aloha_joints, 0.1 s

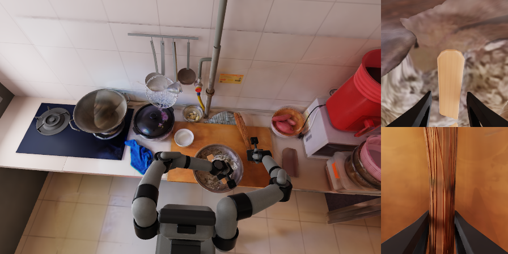R joints -58 58 -80 -70 84 25 -5, 461 -389 69, 41 7 -91, 13 -99 -1, 28. L joints -60 -8 -91 -84 -19 29 -69, 310 -194 79, 0 1 -100, -49 87 1, 41. Camera -82 -4 1343, 49 1 -87, 5 -100 2
[-1.047, -0.143, -1.594, -1.459, -0.340, 0.507, -1.198, 0.45, -1.005, 1.005, -1.403, -1.228, 1.465, 0.440, -0.079, 0.31]

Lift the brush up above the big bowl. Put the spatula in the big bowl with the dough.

[-1.071, -0.129, -1.583, -1.490, -0.329, 0.516, -1.211, 0.46, -1.005, 1.005, -1.403, -1.228, 1.465, 0.440, -0.079, 0.00]
